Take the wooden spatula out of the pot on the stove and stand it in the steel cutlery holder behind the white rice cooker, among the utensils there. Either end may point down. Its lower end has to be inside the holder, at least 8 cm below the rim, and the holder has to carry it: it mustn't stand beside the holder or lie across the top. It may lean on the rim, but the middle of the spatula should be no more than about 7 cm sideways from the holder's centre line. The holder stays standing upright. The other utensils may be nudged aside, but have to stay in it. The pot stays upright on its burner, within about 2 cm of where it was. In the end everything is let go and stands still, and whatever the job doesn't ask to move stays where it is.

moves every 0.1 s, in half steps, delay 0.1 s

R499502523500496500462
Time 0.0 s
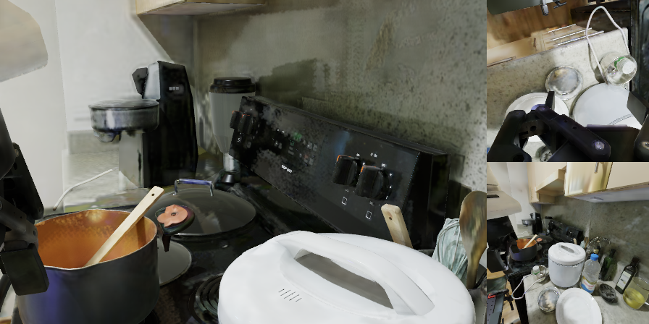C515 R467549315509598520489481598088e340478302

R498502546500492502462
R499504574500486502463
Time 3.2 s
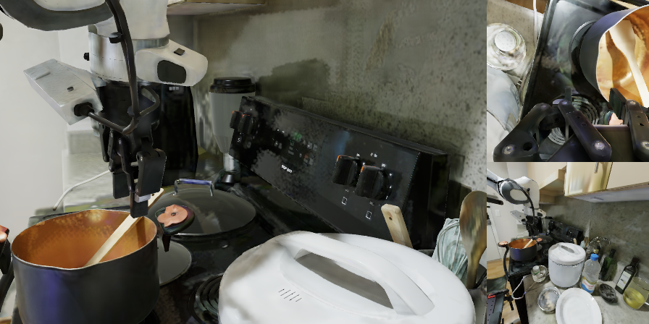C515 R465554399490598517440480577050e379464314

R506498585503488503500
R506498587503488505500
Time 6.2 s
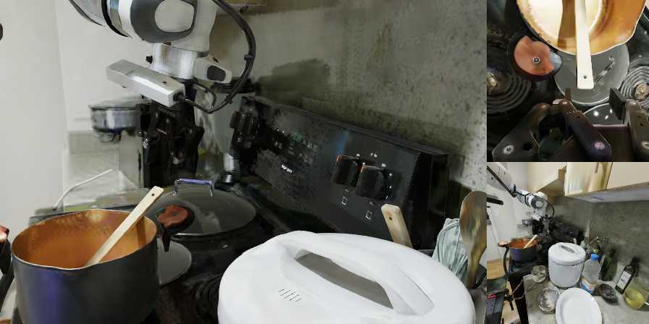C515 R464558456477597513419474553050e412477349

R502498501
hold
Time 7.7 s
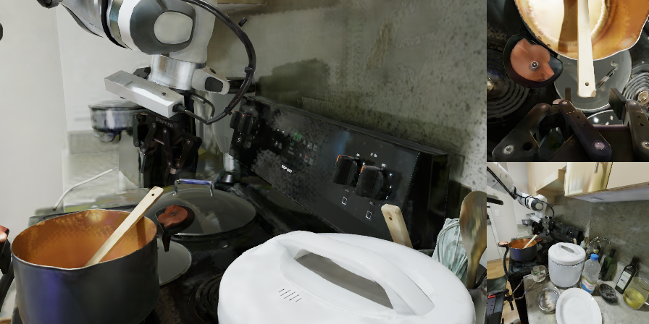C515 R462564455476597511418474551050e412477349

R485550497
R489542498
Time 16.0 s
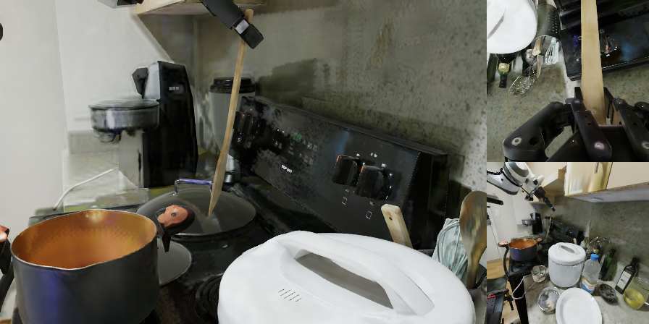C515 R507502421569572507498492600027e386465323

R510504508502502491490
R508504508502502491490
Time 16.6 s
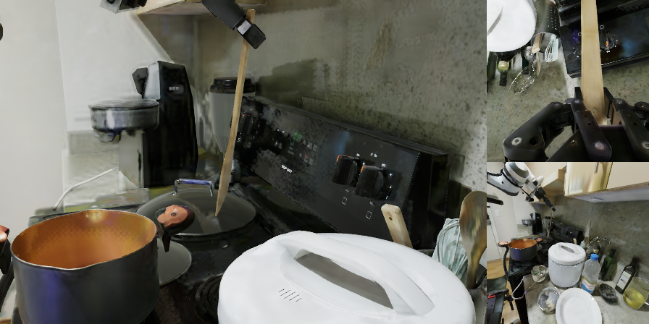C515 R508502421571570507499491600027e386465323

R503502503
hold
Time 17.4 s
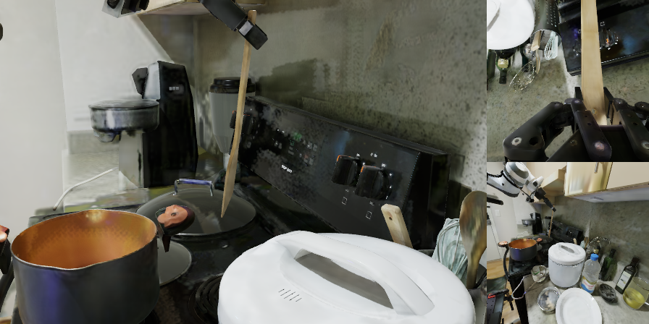C515 R509502421573568506500491600027e386465323

R531492483486534485490
R543490484485540481490
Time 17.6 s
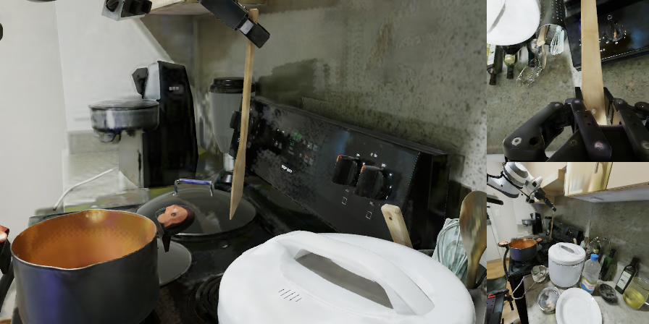C515 R510501419576564500506493600027e387465324

R552490486486540477490
R566496485487536472490
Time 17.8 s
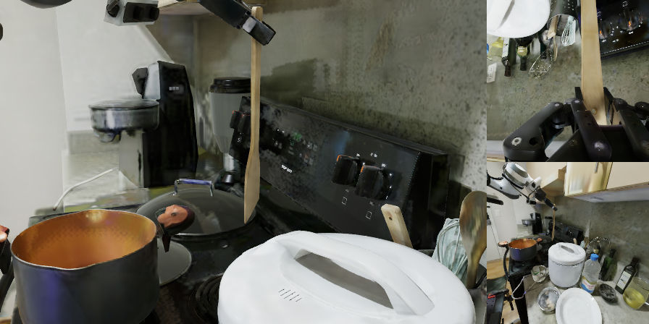C515 R512500416580559489516496599027e389465326

R574502483486532468490
R586512482488520466490
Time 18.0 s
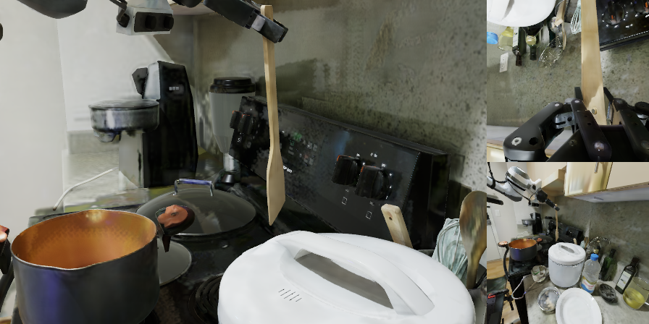C515 R516500415584551480524498597027e392466329

R590520481490510465490
R574520485494504473490
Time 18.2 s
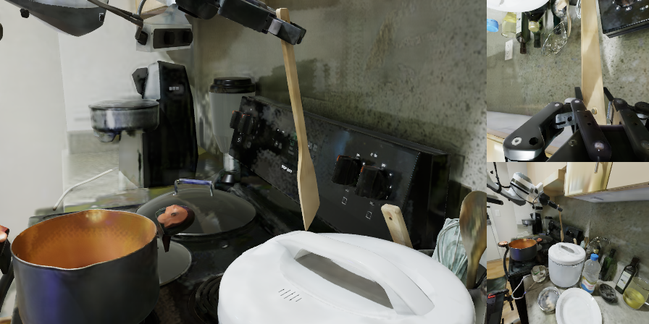C515 R523501413587542475528498596027e396467332

R576522484496502482490
R578522484498500490490
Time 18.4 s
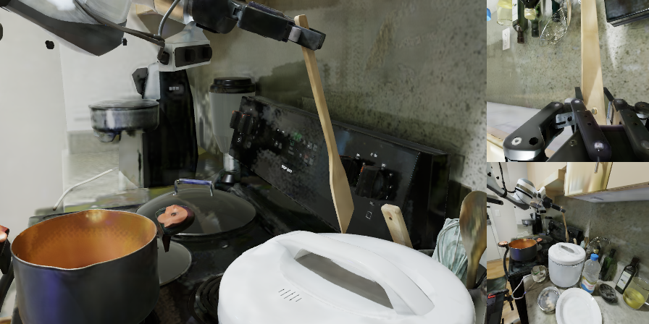C515 R529502412590534473529497596027e399468333

R575516487
R584518489499500502490
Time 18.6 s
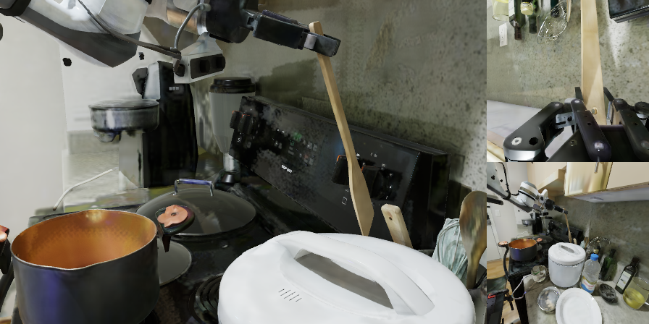C515 R534504410591531473529497596027e401468334

R591520495499502506490
R592526499500502510490
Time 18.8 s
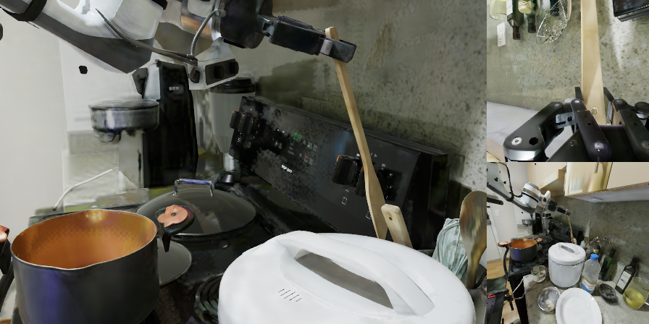C515 R539506409591532473529497596027e404469334

R593534501499502513490
R582544501497500515490
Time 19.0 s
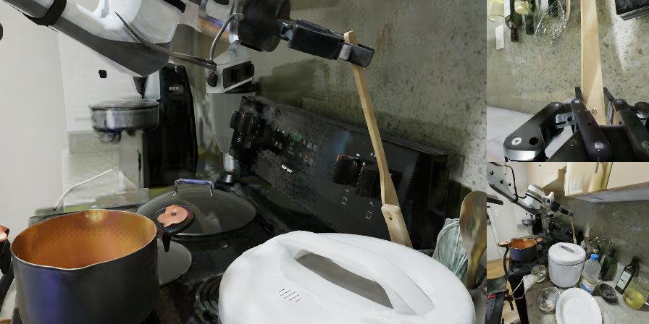C515 R545508408590533473530496595027e408471336

R572550502497500515490
R560558500500500516490
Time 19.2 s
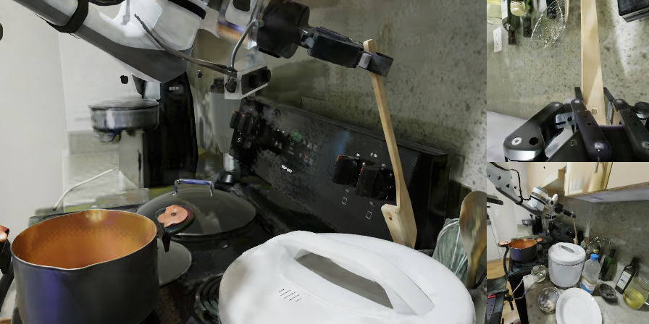C515 R551511407590535473530496595027e412473337

R549562501500500518490
R543568500498500519490
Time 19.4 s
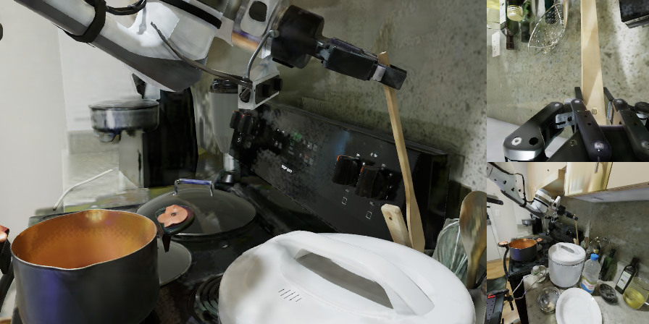C515 R555515407589537473530496595027e415474338

R541570501498500519490
R539576501498500519490
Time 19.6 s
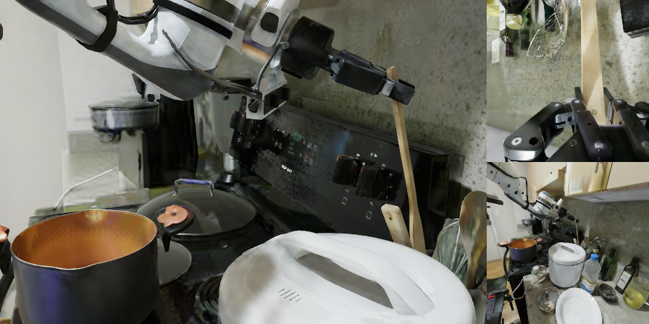C515 R557520406588540473531496595027e418476339

R537582502500500516490
R533586500500500516490
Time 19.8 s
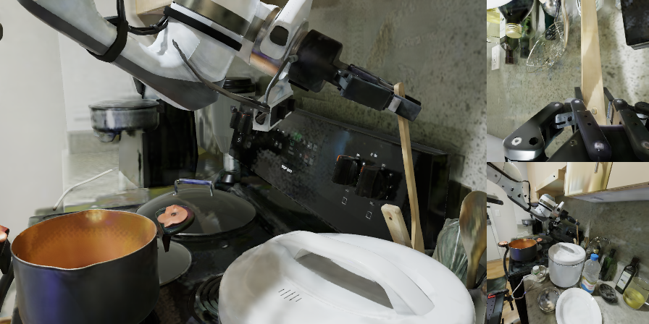C515 R560525405586543473531497595027e420477339

R529592501500500516490
R521590503499500515490
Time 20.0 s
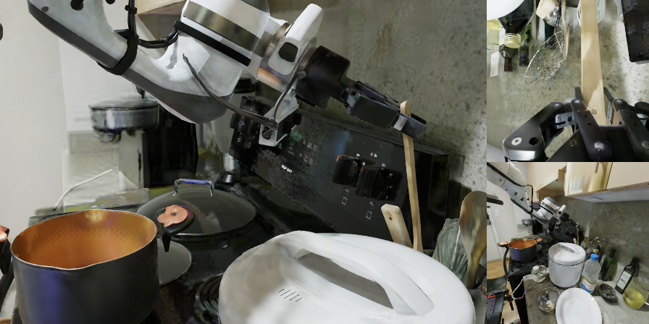C515 R562532405585545474531498595027e423479340

R515582505501502512490
R510564506502502510490
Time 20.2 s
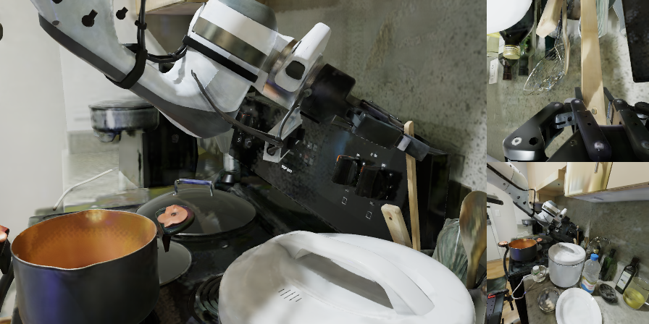C515 R563537405584547474530499595027e425480341

R508552506502502510490
R507542504502502508490
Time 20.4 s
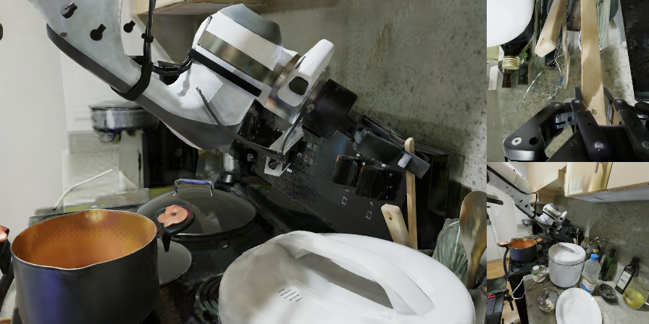C515 R563544405583549474530500595027e427482342

R507536504502502508490
R505532505502502508490
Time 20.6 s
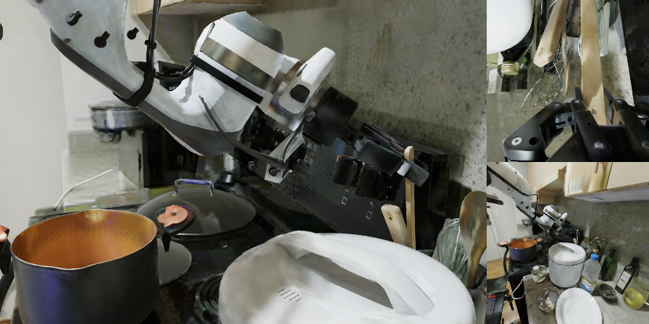C515 R563546405582550474530500595027e427482342

R505530505502502508490
R505524503501504506490
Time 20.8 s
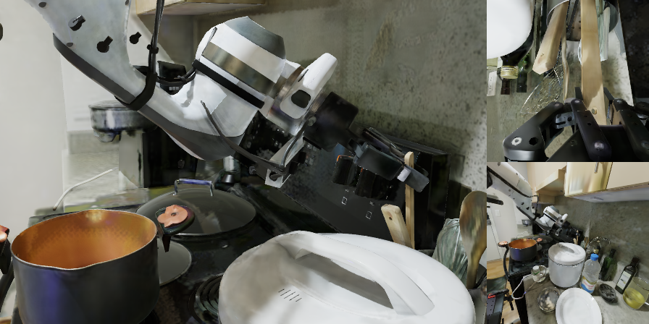C515 R564548405582551474530500595027e428483342

R505522503501504506490
R507524503501504506490
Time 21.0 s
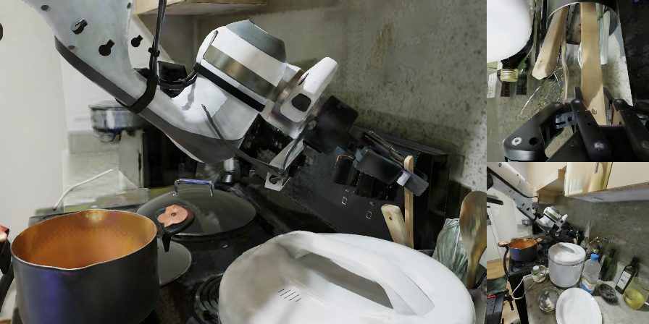C515 R564550405582552474530500595027e428483342

R507526504501504506490
R507524504501502506490
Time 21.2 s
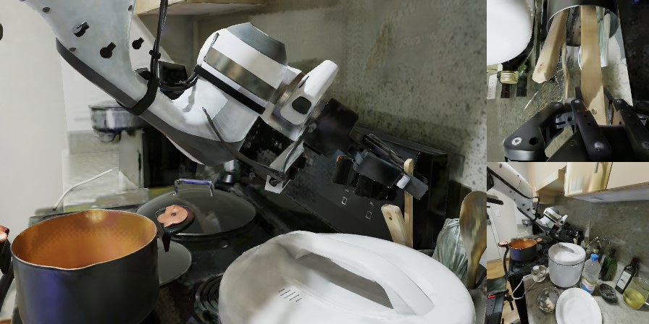C515 R564551405581552474530500595027e429484342

R507518504501502506490
R507512504503502505490
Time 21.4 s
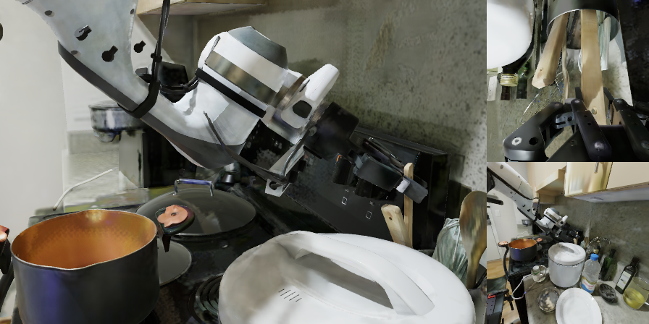C515 R564552405581552474530501595027e429484343

R507508504
R505506505
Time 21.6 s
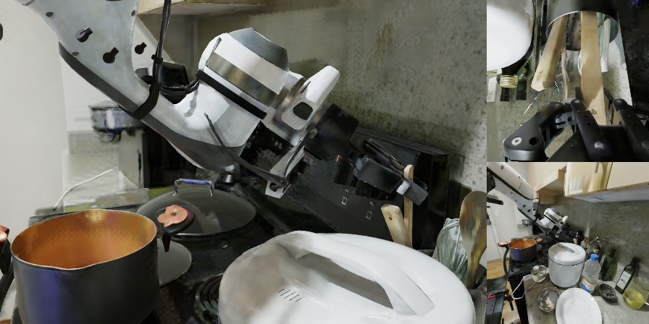C515 R564553405581553474530500595027e429484343

R505506503
R505506505
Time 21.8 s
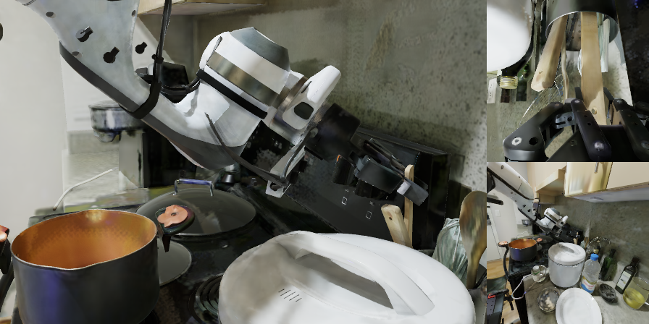C515 R564553405581553474531499595027e429484343

R503504505
R501502506
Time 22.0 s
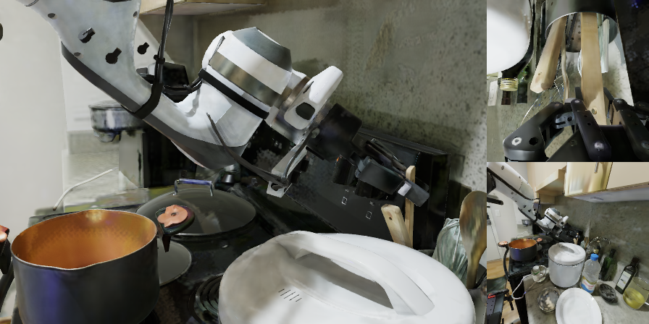C515 R564553405580554474532498595027e430485343

hold
hold
